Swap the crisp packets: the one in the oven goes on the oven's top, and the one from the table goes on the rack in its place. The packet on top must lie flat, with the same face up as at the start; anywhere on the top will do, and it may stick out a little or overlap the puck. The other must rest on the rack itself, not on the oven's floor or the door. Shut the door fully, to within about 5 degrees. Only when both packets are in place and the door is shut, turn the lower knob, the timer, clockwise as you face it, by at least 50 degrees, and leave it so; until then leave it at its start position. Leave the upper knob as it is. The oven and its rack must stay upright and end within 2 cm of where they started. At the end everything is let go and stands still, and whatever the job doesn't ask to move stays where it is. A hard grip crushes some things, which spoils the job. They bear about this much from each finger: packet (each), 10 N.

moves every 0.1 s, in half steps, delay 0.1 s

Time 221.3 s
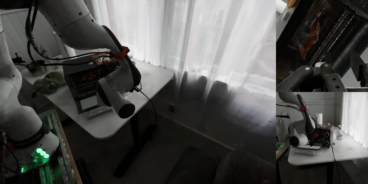C540 R449629415458527586562578506031e427502348

R545526475528480452500
R546526474528480452500
R549526474528480452500
R549526474528482452500
R548526475528482452500
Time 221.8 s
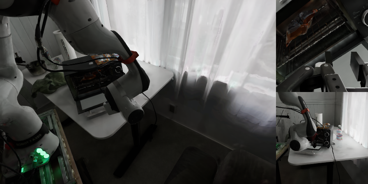C540 R458632411457526587581554524031e433506347

R534522482520486464500
R530520484517486467500
R526518485518486470500
R526516485516488472500
R520514489513490479500
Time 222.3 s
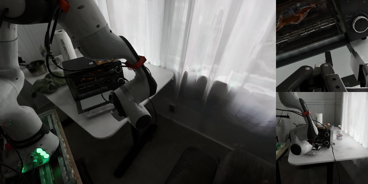C540 R464634408457525587589531535031e438510346

R518514489510492482500
R515514489510492482500
R516512487510490482500
R515512489509492484500
R515512489507492485500
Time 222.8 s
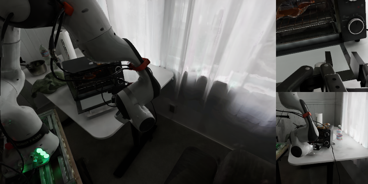C540 R467635406457525587590518539031e440512345

R513512490507492485500
R509510492506492490500
R505510494505494494500
R504510495504496495500
R501510496
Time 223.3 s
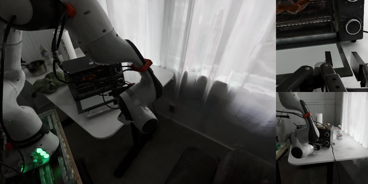C540 R469635405457524587590511542031e441513345

R501508496
R500506497
R501506498
R501504498
hold
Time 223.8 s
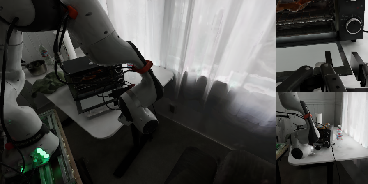C540 R469636405456524587590510543031e442514345

hold
hold
hold
hold
R504522498495498496469
R510542495494498492469
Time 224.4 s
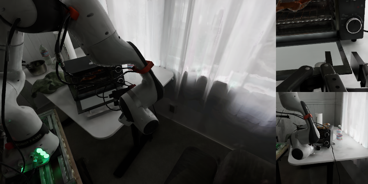C540 R469637404456524586590510543029e443515345

R518570494489496485473
R522594493487496481482
R521600497484496481492
R520598501484496481500
R512580513486498485500
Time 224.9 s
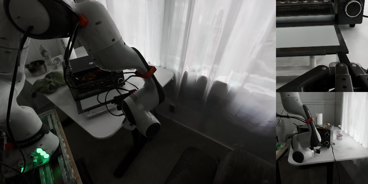C540 R472647402456531585589504545000e447519346

R506560524491498489500
R500540534494500492500
R496530541495504493500
R492524546494504495500
R488520548494506495500
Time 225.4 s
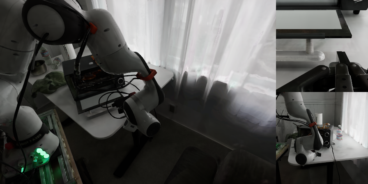C540 R471655405455535582588502547000e449523350

R485518548495506496500
R482518548495506496500
R482510540494506498500
R484500531494506498500
R488478524493506496500
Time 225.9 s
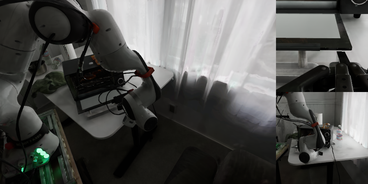C540 R469656413455535582588501548000e449524353

R490458521493506496500
R488430526493508496500
R483408533494508498500
R477394546493508499500
R470390553493508499500
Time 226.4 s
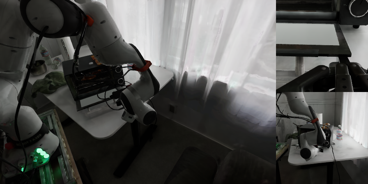C540 R468649416454535582587500549000e445519353

R462396562493508499500
R457404569493510499500
R454422569492510501500
R455434564490510499500
R457450556490508499500
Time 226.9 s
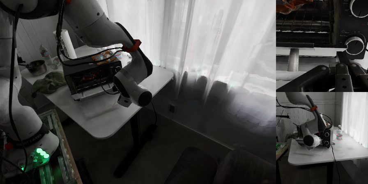C540 R463632428454534582587500549000e433508353

R461462551492508501500
R464472548492510501500
R467478545492510501500
R474486530492510501500
R477490527492510501500
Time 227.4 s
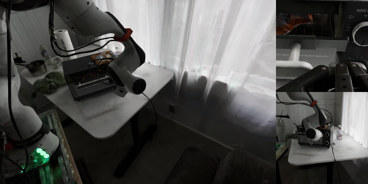C540 R458626438454534582587500549000e427504354

R480492523493510499500
R480492523493510499500
R479492524493508499500
R479492524493508499500
R478492526492508501500
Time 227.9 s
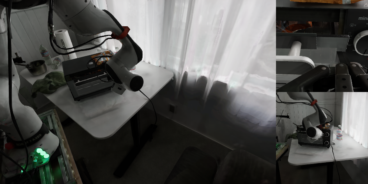C540 R456625442455535582587500548000e425503355

R479492524492508501500
R479494524492508501500
R483494520492508501500
R485496514493508499500
R491496508493508499500
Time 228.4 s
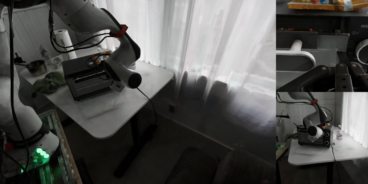C540 R454624445454535582587500549000e424503356

R493498505493510499500
R496498502493510499500
R494500500492510501500
R493498499493506499500
R493498499494504500500
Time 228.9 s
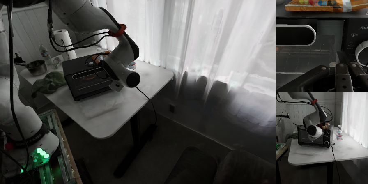C540 R453624446456536582588501547000e423502356

R496498499
hold
hold
hold
hold
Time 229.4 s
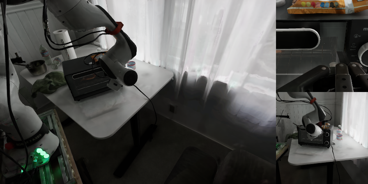C540 R452624446457538582589502545000e421501355

hold
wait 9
R504500501
R504498501
hold
hold
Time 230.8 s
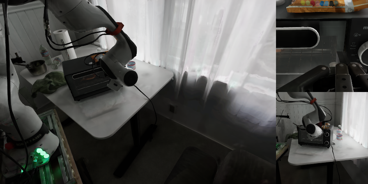C540 R452624446457538582589502545000e421501356

hold
hold
hold
R508502488505498494540
R516506475512494489540
R531514458520490480540
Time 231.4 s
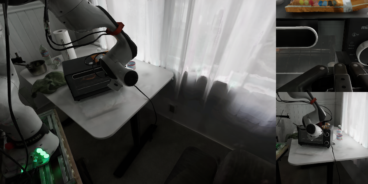C540 R453624446458538583589500545008e422501355

R541520443528486474540
R542528451532484469540
R537534463536482465532
R526540485535482462523
R517544502535482462514
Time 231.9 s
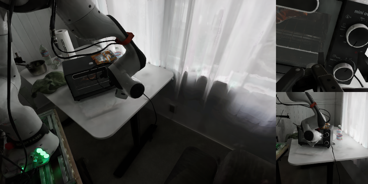C540 R461628437459531586584476548053e429506354

R515546510535482459505
R517544514535482459500
R520542514537484460500
R521540515538486459500
R521540515537488460500
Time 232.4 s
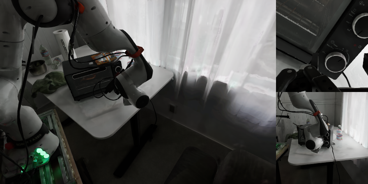C540 R464636438457524587569446549063e440515356

R521540515537488460500
R520534517534488463500
R517530517533490468500
R509524523526492475500
R500522531520492480500
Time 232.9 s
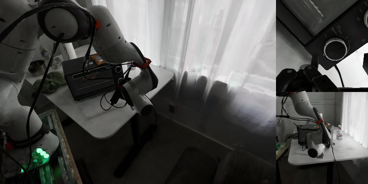C540 R468644439456518588551424540063e448524358

R489516541515494486500
R482512548511496491500
R480508548508498494500
R479508546504500495500
R487508534
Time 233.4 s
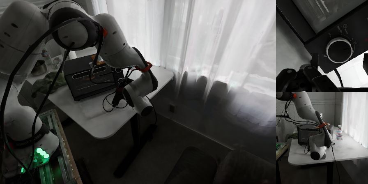C540 R466647445455513588545418535063e450530360

R490508531
R492510528
R492510528
R490510523
R490510523
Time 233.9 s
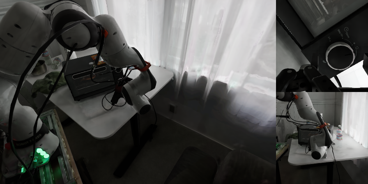C540 R464647449455512588545418535063e450531362

R490510523
R491510526498500493500
R492510525498500493500
R494510519
R495508515
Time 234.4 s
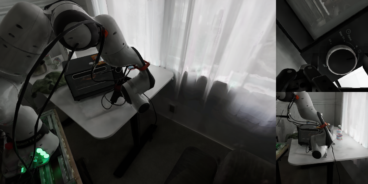C540 R462648452454512588544417535063e450531363

R498508511
R499508510
R498506509
R498504506
hold
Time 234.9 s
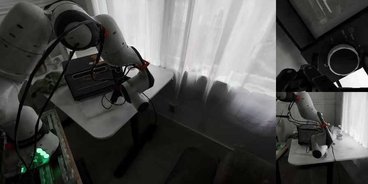C540 R462649453455514588543417535063e450531364

hold
hold
hold
R501496498500500503460
R501496498500500503460
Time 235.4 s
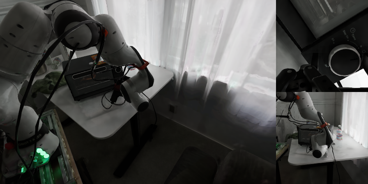C540 R462649454455514588542417535061e450531364

R501496498500500503460
R501496498500500503460
R494500495499500502460
R493500496499500502460
R494500495484504531460
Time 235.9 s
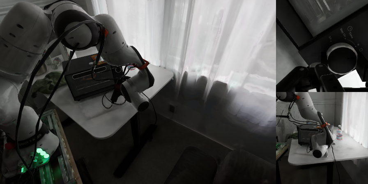C540 R463648454455514588542416535041e450531364

R494500495470508559490
R494500495459512578490
R494500495456512589490
R494498495453514592490
R493498496452514593490
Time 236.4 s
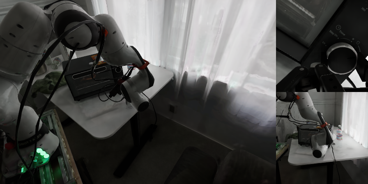C540 R463648454455514588572448545041e450531364

R494498495451514595490
R494498495452514596490
R494498495466510568490
R495498496480506538490
R495498496490502518490
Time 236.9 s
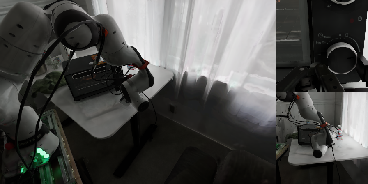C540 R463648454455514588589505544041e450531364

R495498496495500509490
R495498496496500505490
R495498496
R495498496
R495498496
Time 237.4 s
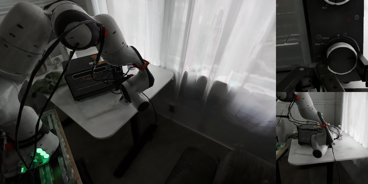C540 R463648454455514588589511543041e450531364

R497498492499500502516
R498496490499500502516
R507492474499500502516
R515488458499500502510
R529466433
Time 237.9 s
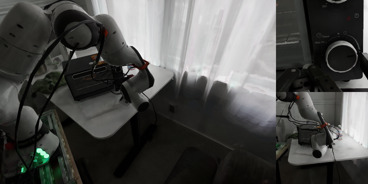C540 R463649453456514589590511543057e450531363

R537442413
R538416409
R533398412
R521402429
R510412443
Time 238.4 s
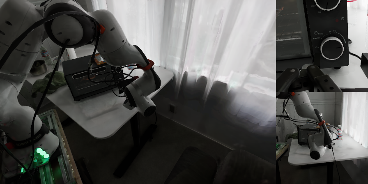C540 R472642440457515589590511542057e449527358

R497436463
R488456477
R483472486
R484478489
R485480490
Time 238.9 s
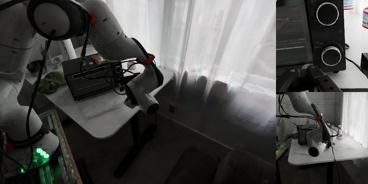C540 R474635435457515589590511542057e446521354

R488480490
R492480491
R497486492
R498490496
hold
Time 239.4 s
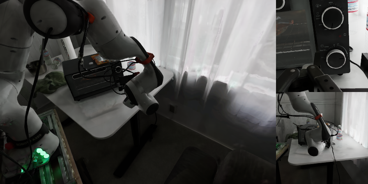C540 R472633434455514588589511543057e445520354

hold
hold
R500504503
R502504501
R502504501
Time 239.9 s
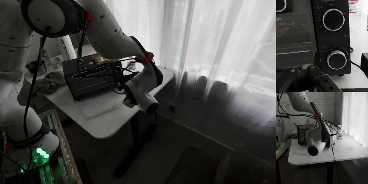C540 R472632434455514588589512543057e445519354

R502504501
R502504501
R502504501
R502504501
R502504501
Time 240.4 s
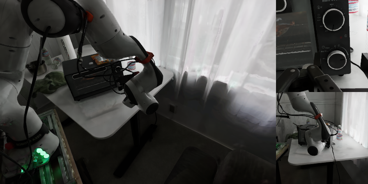C540 R472632434455514588589512543057e445519354

R502504501
R502504501
R502504501
R502504501
R502504501
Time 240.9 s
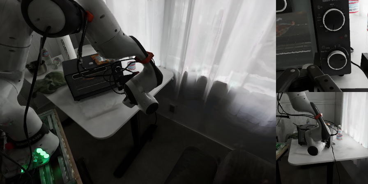C540 R472632434455514588589512543057e445519354

done
